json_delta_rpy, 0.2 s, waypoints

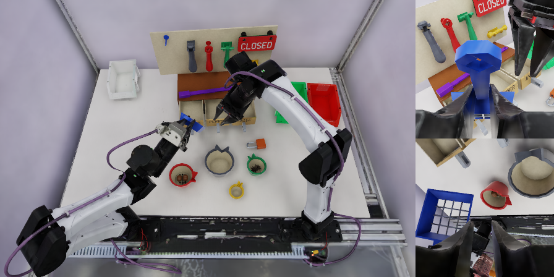R 307 -4 241, 18 37 -91, -50 -76 -41, 23. L 276 91 278, 81 -56 19, -52 -83 -22, 15. Camera -166 14 957, 49 3 -87, 1 -100 -3

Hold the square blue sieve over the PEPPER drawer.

{"right": {"position": {"x": -10.5, "y": 9.1, "z": 5.8}, "rotation": {"roll": 2.7, "pitch": 8.4, "yaw": -1.8}, "grip": 0.27}, "left": {"position": {"x": -5.9, "y": -4.1, "z": 7.5}, "rotation": {"roll": -1.9, "pitch": -2.8, "yaw": 1.1}, "grip": 0.00}}
